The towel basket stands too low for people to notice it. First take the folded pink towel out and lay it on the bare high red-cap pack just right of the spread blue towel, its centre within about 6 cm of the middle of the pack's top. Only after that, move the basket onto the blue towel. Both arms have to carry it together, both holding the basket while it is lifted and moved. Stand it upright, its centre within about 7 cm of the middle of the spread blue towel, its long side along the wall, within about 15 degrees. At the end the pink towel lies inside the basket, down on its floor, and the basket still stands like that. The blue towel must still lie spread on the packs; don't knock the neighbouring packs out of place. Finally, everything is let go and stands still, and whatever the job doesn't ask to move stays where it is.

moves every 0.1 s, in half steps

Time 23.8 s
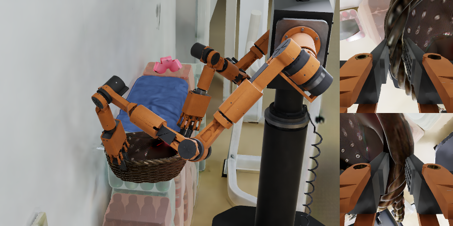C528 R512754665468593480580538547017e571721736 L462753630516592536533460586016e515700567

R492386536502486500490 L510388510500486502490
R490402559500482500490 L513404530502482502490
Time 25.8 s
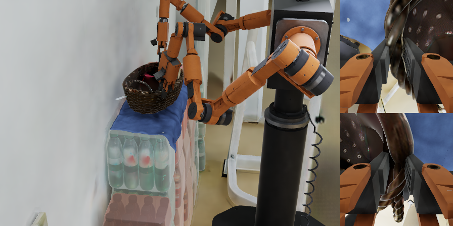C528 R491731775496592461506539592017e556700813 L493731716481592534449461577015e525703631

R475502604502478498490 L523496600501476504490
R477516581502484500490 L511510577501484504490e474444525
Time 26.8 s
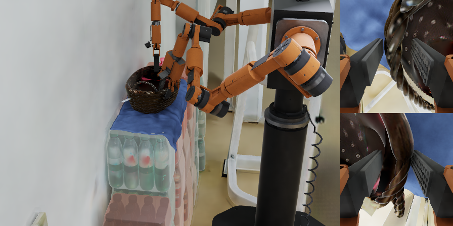C528 R487740793502593462496538592042e555695816 L494738732475592531439460568041e524694637

R500500500500502500510 L498500500498504502510
hold
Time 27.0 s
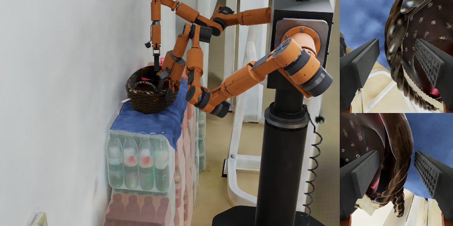C528 R487740793502593462496538592046e555696816 L494739732475592531439460569047e524695637

L496500499
hold
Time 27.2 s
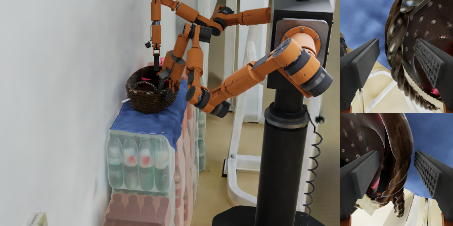C528 R487740793502593462496538593046e555696816 L494739732475592531440460569047e524695637

hold
hold
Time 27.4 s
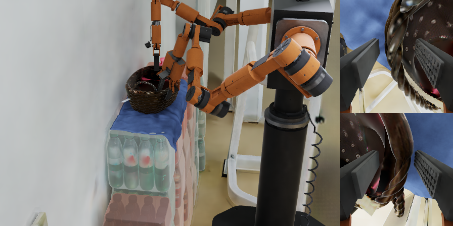C528 R487740793502593462496538593046e555696816 L494739732475592531440460570047e524695637

hold
hold
R501490504501500504500 L503486495
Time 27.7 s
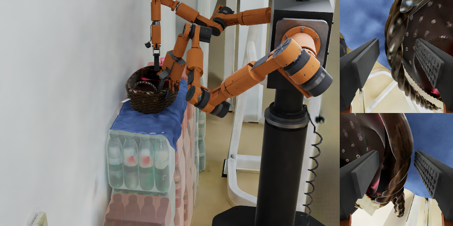C528 R487740793501593462496538593046e555696817 L494738732475592531440460570047e524694637

R499480508501502508500 L507474493
R500458524501506516505 L513452471500504502500
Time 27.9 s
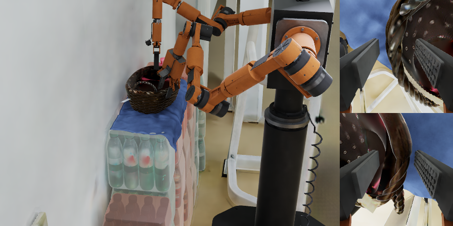C528 R486737794497593463496537593047e557696818 L496735730475592531441460570047e523694637

R500440538502510524500 L518434452498508502500
R510454573517504515507 L510448427495520505500
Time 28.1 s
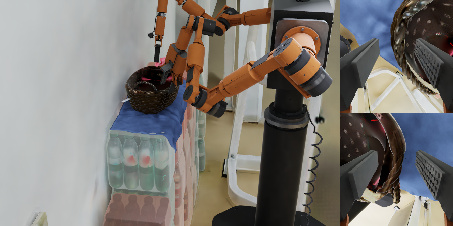C528 R487731799489593465496535594050e560696822 L498728725476592532445460573047e520693634

R521476598531498503505e506482523 L505468410491532506500
R525490611537496494506e497476519 L501480409491532506500e478516441
